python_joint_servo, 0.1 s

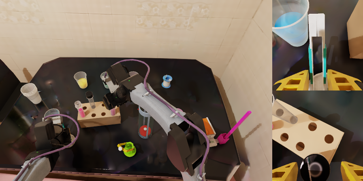R joints 40 119 111 -50 -6 2, 392 99 162, 33 41 -85, 66 -75 -11, 50. L joints 16 59 17 0 1 0, 275 328 64, 72 20 -66, 27 -96 1, 19. Camera -61 -31 788, 64 4 -77, 7 -100 0
right.servo_j([0.691, 2.083, 1.933, -0.874, -0.109, 0.035])
right.gripper.move(0.050)
left.servo_j([0.282, 1.026, 0.303, -0.001, 0.011, -0.007])
left.gripper.move(0.019)

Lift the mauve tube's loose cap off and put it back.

right.servo_j([0.690, 2.091, 1.960, -0.869, -0.126, 0.034])
left.servo_j([0.290, 1.050, 0.291, 0.047, 0.012, -0.010])
